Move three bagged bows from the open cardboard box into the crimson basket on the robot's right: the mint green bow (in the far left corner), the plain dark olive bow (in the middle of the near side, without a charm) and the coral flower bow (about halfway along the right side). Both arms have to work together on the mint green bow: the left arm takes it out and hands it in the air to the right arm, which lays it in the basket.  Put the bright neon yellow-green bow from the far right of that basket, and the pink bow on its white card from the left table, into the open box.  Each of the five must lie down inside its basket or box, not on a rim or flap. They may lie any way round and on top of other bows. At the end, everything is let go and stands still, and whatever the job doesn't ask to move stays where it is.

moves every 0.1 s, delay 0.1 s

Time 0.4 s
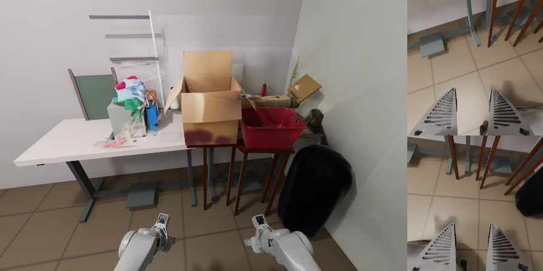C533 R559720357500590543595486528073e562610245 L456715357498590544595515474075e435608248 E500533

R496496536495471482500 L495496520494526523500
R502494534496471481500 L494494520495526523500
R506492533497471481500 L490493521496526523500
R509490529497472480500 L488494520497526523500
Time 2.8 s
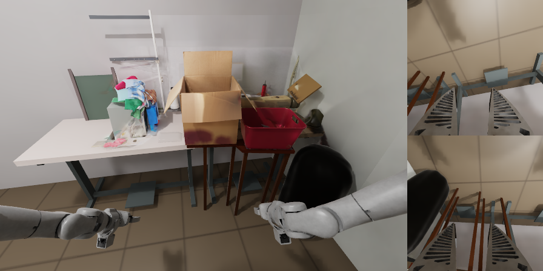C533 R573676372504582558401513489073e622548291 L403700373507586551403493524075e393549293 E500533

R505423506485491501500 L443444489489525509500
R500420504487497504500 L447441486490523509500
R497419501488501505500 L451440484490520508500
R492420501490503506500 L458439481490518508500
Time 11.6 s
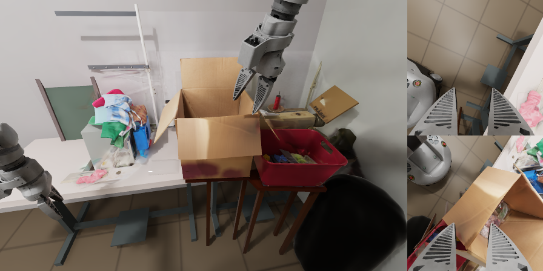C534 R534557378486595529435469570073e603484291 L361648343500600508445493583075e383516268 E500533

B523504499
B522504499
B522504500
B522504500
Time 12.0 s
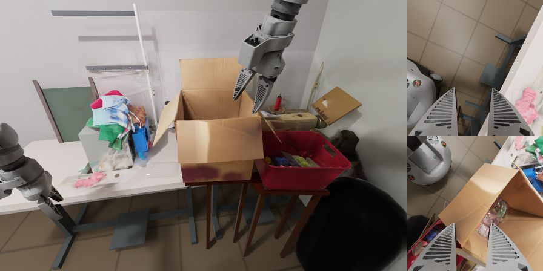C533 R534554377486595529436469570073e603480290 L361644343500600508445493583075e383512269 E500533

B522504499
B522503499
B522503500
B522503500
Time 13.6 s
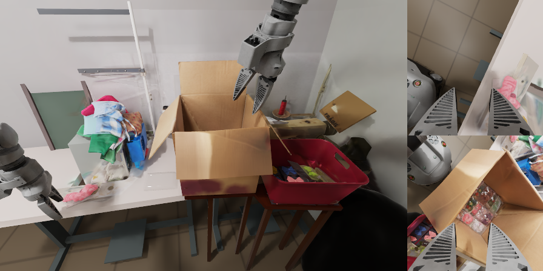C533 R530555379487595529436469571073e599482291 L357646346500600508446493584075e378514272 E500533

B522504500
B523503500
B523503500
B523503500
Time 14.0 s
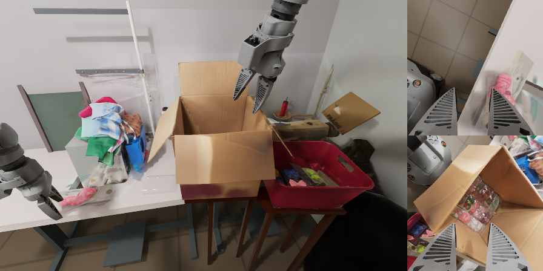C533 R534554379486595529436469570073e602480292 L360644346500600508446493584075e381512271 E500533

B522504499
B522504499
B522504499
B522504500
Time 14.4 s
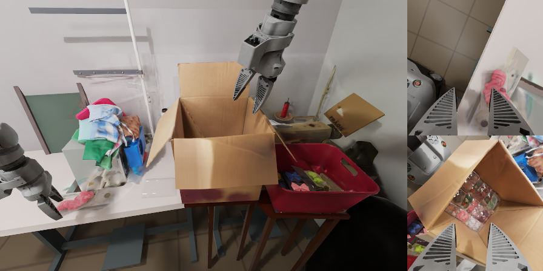C533 R532555379486595529436469570073e601482292 L359646345500600508445493583075e380514270 E500533

B517503500
B513503500
B508502500
B505502500
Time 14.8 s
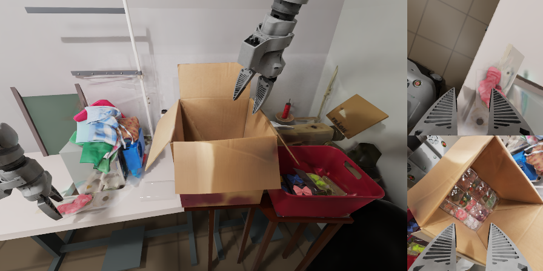C533 R531553379486595529436469570073e600480291 L358644345500600508446493584075e380512270 E500533

hold
hold
hold
R500512503497504501500 L498494514499501501500
R499524507495507501500 L497487527498502503500
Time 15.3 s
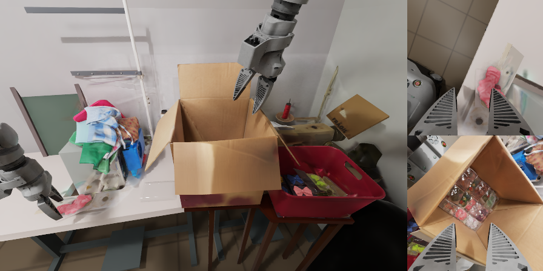C533 R531554378486595528437470572073e599481293 L358643347500600508445494583075e382511275 E500533

R499542510492511502500 L497490536495502506500
R498553512490514502500 L500496539493502506500
R498561511489516502500e479520528 L501515521493502503500
R497564509488517502500 L501532502493501501500e527521539
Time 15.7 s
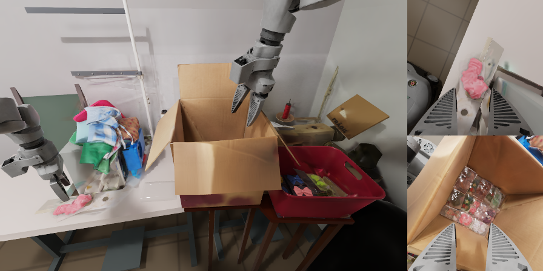C533 R531574383488597518454478586073e594487301 L358640362495600503447495585075e392510292 E500533

R498564505488516501500 L500524494495501500500e517513523
R499567502488516500500 L499507500
R499567497488515500500
R499567492488514500500
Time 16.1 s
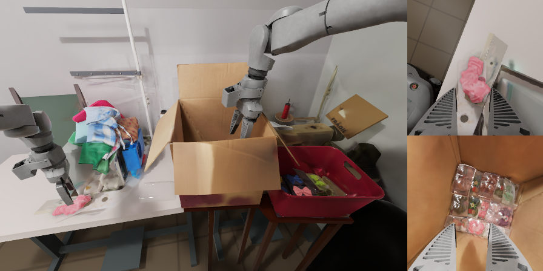C533 R530599385489599505475492597073e586499311 L357646361494600498448498585075e397514300 E500533

R500566486488513500500
R501565481488511499500
R501560477489507499500
R501557474490505499500
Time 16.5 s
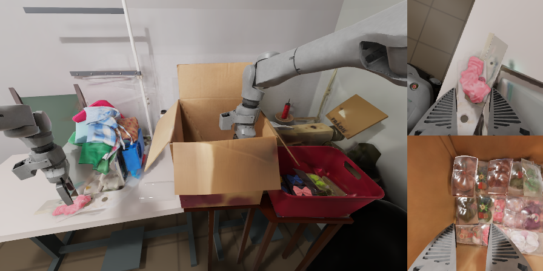C533 R530623378489599491490508599073e581514317 L358646360495600498448499585075e397514300 E500533

R501547483494503500500 Le504497503
R500538492 Le504496503
R499521496 L501497505
R499508497
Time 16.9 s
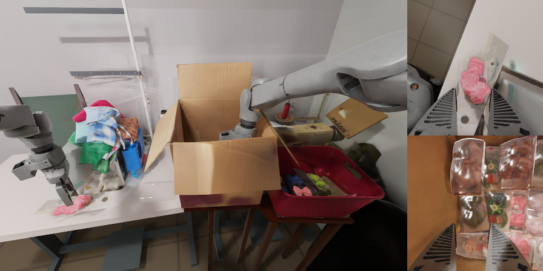C533 R530638374489598486493513599073e580522318 L358646361495600498448499586075e398514300 E500533

hold
hold
hold
hold
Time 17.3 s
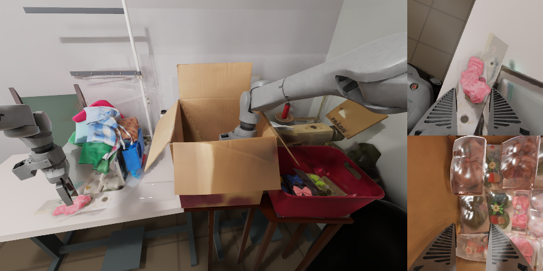C533 R530638374489598486493513599073e579523318 L358646360495600498448499585075e398514301 E500533

hold
R496511501500495500500 L499513499
R492522502500490500500 L497525498500499499500
R493526500500489499500 L498528496
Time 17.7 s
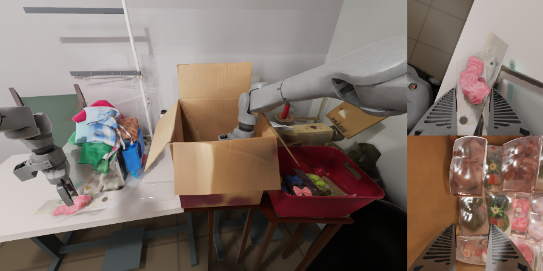C533 R528642375489598486486512598073e578526319 L357650361495600499447499585075e399516302 E500533

R494525500500491499500 L498526495
R497520499500495500500 L500520497
R500517499 L500516498e508515508
R503513500 L501512499e508512508
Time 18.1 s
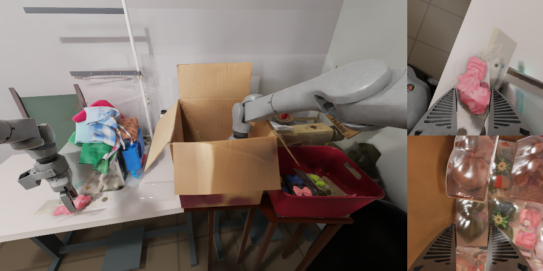C533 R526649374490598485479512597073e574533320 L356658359496600498447499585075e400523304 E500533

R503511500 L500509501
R503506501 L500506500
R503503501 L500503499
R503503500501499499495 L502501501499500500495
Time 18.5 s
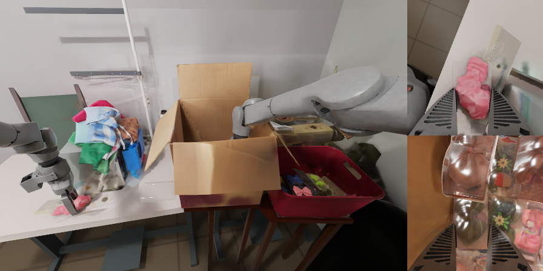C533 R526652375490598485479512597072e574535319 L356661359495600498447499585075e402526306 E500533

R503503500501499499495 L502501501499500500495
R503502499500500499492 L502501500500500500492
R503502499500500499492 L501501500500500500492
R503502499500500499492 L499500499500500500492
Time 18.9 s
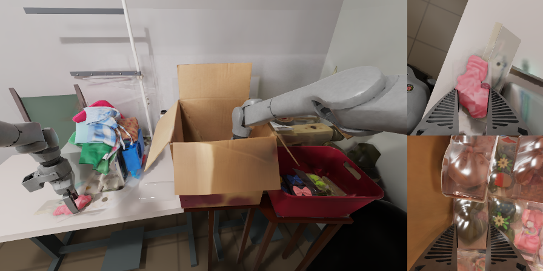C533 R526653375490599486478511597065e574535319 L357661360496600498448499585062e403526306 E500533

R503501499499500499492 L498501499499500500492
R503501499499500499492 L499501499499500500492
R503501499500500499495 L501501500500500500495
R502502499500499499506 L502501501500500500495
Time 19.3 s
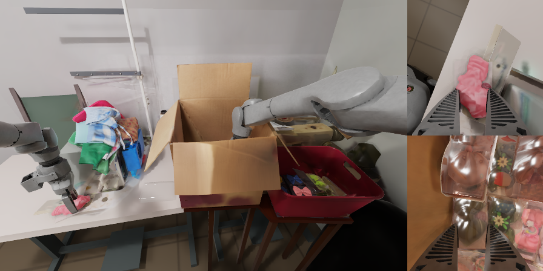C533 R526653375490599486479511597063e573535320 L357661360495600498448500585060e403525306 E500533

R502498500500499496500 L500488500500500500506
R501494500501500493500 L501475499
R501491501502500491500 L508466498
R500489502502499490500 L514462497
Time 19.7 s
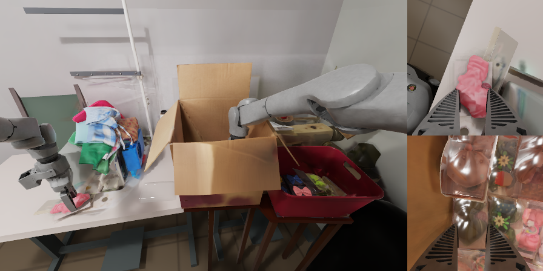C533 R526651375498599487480512597063e570533320 L358653358495600497448500585060e401519304 E500533

R509482505502499488500 L510475501
R519475507503500487500 L503489504e493493492
R524470510502500494500 L498499500e494501496
R526469510501500501500 L499502496
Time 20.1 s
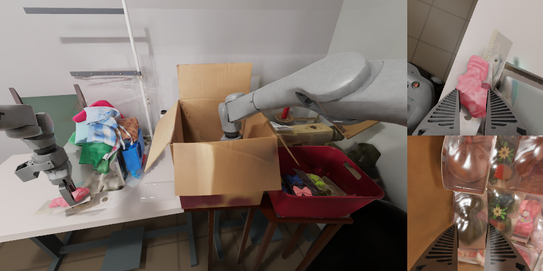C533 R532644375511599489481513597063e566527321 L361647359495600498448499585060e398511300 E500533

R518480509 L499502497
R507491505
R502497502
R501497502
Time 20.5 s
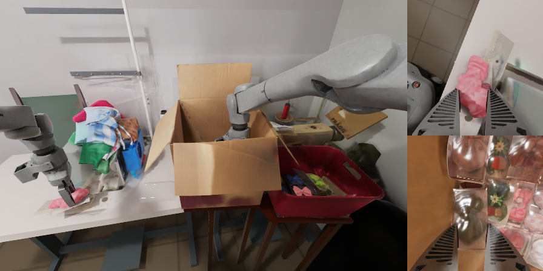C533 R536639377509599490481512597063e570523320 L361647358496600498447499585060e397511299 E500533

R501498503
R501498503
R501498502
hold
hold
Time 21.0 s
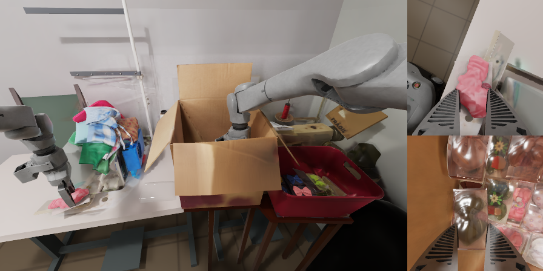C533 R537639378510599490481512597063e570522320 L361647358495600498448500585060e397511299 E500533

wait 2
R497485506502501501500 L497484498501494501500
R494469511504502503500 L494468495502488501500
R491451517507503504500 L493449496505483502500
R489442520509503505500 L494438496506480502500
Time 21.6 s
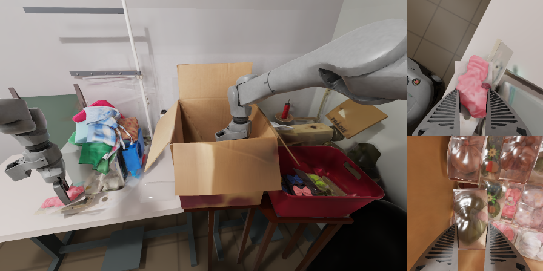C533 R535628381507600495482506598063e573515319 L358636355493600498436497576060e395504293 E500533

R489436521510503506500 L496431501508480501500
R491434519509504506500 L498430503508481500500
R494432516509504506500 L502429506509483499500
R495432514510504506500 L504430508510484498500e492478465
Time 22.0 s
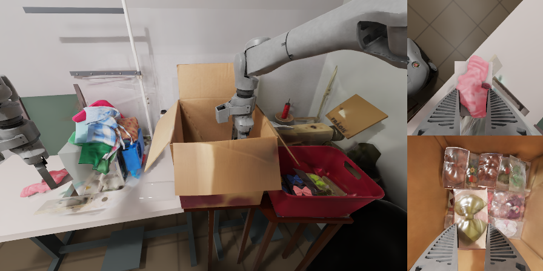C533 R532602389500600508486492599063e578500314 L356609354491599506417489555060e391491280 E500533

R499432513510504506500 L509432512511487497500e494481467
R502432511510504506500 L512435514512489496500
R509433510510504505500 L519437522513491495500
R515433508509505505500e523479478 L523440528513493494500
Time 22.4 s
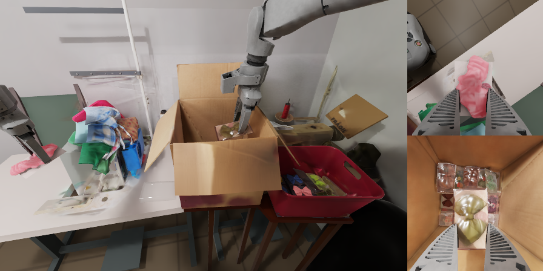C533 R533575394494597522491477597063e586488306 L361583360494598521409486538060e390483269 E500533

R528440506508505505500e529485476 L529450530512496493500
R543450506507506505500 L533456534513497492500
R554464504506506504500 L539465536512499492500e507489498
R560475503504505503500 L541472535510499491500e509489503
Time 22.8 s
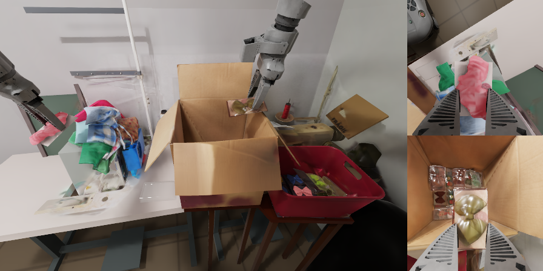C533 R549555396490594533500467594063e597484296 L377565374505592538406492532060e391480266 E500533

R563489499502505503500 L543471539511500492500
R565498498501505502500 L547478537510500491500
R562511494499504501500 L550486533508499490500
R559519493498503501500 L551489531506498490500e507497512
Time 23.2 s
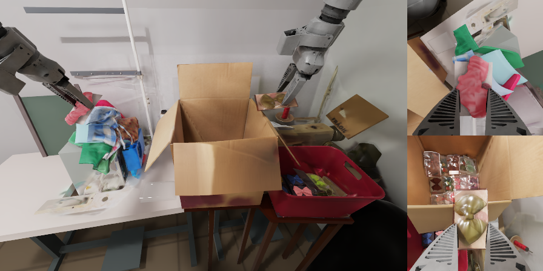C533 R575555395491594534507467594063e609487288 L397553390517584552405500531060e393478268 E500533

R555529490496503501500 L550492528504497491500e510494513
R552536488495503501500 L549488528505497492500
R547544485494502501500 L550490525503496492500
R543550482493501500500 L549493522501496492500
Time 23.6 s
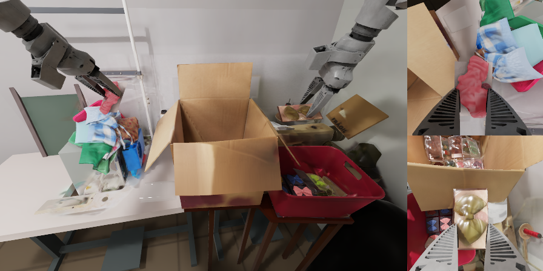C533 R597568391492596528510472596063e617495283 L419549400526578557404512527060e396477273 E500533

R537554479492500500500 L548493520500495493500
R533556477491500500500 L548493518500494493500
R528558475490500500500e504517504 L549493517499493493500
R523560473489499501500e502517506 L551495515497492493500
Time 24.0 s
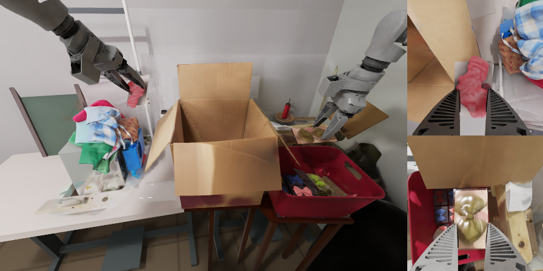C533 R612590381493598516509484598063e621503283 L440545407530575559405524519060e403474279 E500533

R513559473489498502500 L551497513496491494500
R508562470488498502500 L549499512495490494500
R502564467487498502500 L551503510494488494500
R499565466487498502500 L552506508492486494500
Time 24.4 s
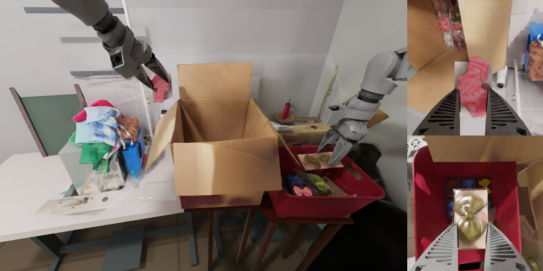C533 R617610372491600503507498600063e621511286 L459544411530576558406534505060e411472285 E500533

R495564467488498502500 L556514504490484494500e531500522
R492563469488498503500 L557519503488483495500e534504524
R492554479491498502500 L553533498486481495500
R494548485494499501500 L548540496486479495500
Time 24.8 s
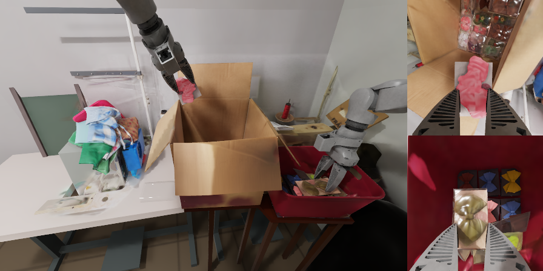C533 R616637359489598485503515599063e618522292 L485550413524582551413542473060e427472295 E500533

R495535493497500501500 L540546492486479496500
R497527497 L534550489485480497500
R497521499 L524554488485479498500
R497519498 L517558486485478498500
